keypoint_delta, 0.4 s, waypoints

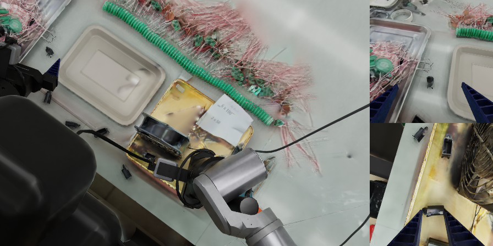R 10 1112 66, -30 95 7, 26 1 96, 36. L -361 1123 371, 29 55 79, 94 0 -34, 103. Camera 1197, 0 98 17, 100 0 0

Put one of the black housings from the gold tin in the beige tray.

R501476494503500505500499494 L501499500498503499498501500
